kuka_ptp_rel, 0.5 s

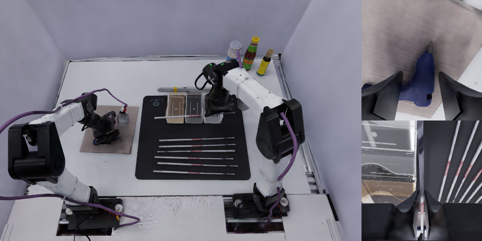R joints 23 110 94 -74 2 113, 331 -134 119, 0 -3 -100, -100 -1 0, 6. L joints 0 99 58 -45 20 74, 293 288 27, 8 -34 -94, -96 -28 2, 53. Camera -98 -26 857, 48 0 -88, -4 -100 -2

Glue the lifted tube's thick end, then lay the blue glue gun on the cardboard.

R: PTP_REL {A1 0.09, A2 -0.06, A3 -0.08, A4 0.24, A5 0.03, A6 -0.39}
R: GRIP(3.0)
L: PTP_REL {A1 -0.21, A2 0.28, A3 -0.70, A4 1.07, A5 -0.01, A6 -0.22}
L: GRIP(53.7)
